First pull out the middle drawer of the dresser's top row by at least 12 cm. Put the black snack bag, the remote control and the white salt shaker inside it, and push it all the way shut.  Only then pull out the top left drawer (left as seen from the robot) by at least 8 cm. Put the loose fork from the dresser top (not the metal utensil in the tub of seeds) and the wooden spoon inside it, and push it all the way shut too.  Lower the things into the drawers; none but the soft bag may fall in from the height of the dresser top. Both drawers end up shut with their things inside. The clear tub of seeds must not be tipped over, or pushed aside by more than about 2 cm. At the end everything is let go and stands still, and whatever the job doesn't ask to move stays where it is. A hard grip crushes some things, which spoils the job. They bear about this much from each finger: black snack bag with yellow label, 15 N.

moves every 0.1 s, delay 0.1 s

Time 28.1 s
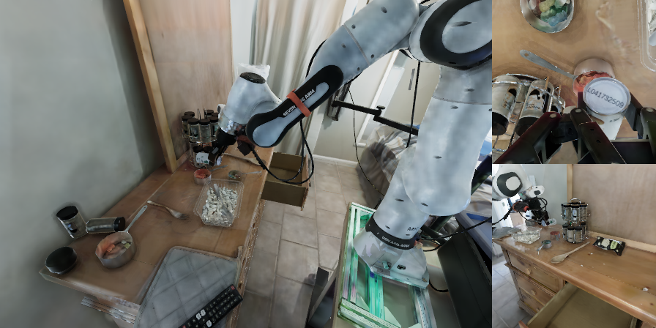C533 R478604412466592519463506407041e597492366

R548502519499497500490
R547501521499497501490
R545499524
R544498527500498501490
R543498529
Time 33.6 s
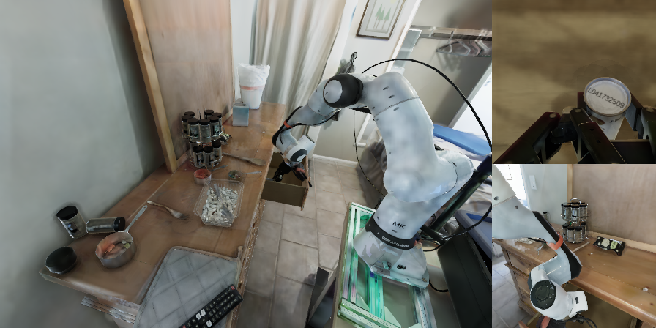C533 R549686486458590507477496403041e591534421

R508510510503502496490
R510508509503502496490
R511506508503502496490
R511504508503502496490
R511504507503502496490
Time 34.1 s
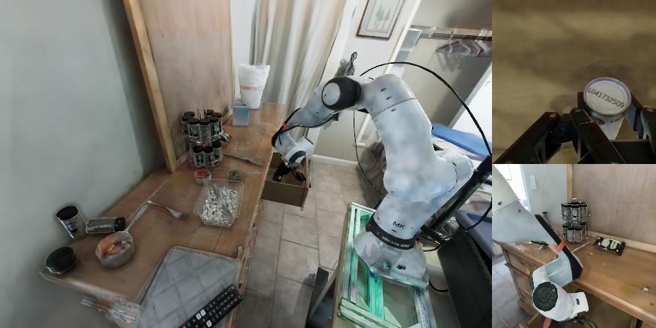C533 R549688486458590507477496403041e591536422

R511503507503502496490
R509503505502502497490
R506502503
R503501502
hold
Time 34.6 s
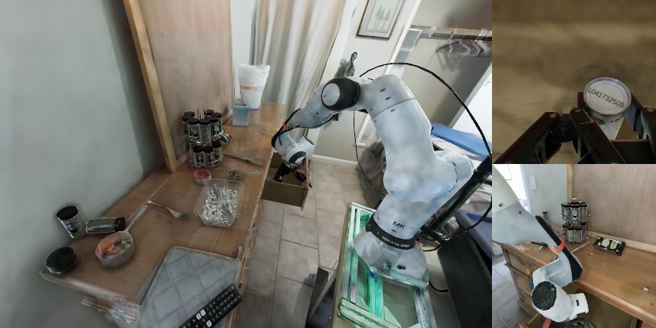C533 R551689488461592510475499403041e591536422

hold
hold
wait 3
R500500500500500500531
R500500500500500500531
R500500500500500500531
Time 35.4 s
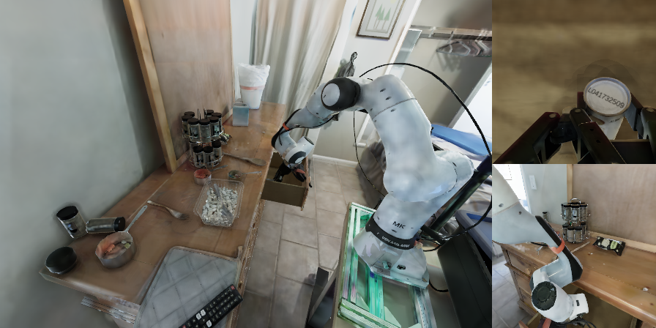C533 R551689488461591510475500403050e591536422

R500500499500500500522
R500501499500500500513
hold
hold
hold
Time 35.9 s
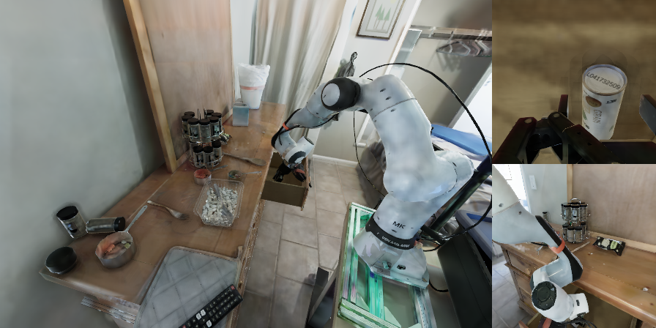C533 R551689488461591510475500403073e591535421

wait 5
R507477495500499498500
R513455490499499496500
R513434481497498492500
R511418471495498489500
R506433468495499491500
R500433456493498490500
